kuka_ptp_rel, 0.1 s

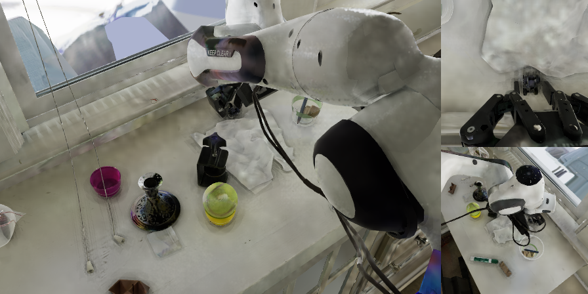R joints 26 26 -27 -101 19 135 -23, 702 33 15, 20 4 -98, -24 97 -1, 44. Camera -6 360 744, 62 -26 -74, -39 -92 0

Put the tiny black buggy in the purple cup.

GRIP(43.6)
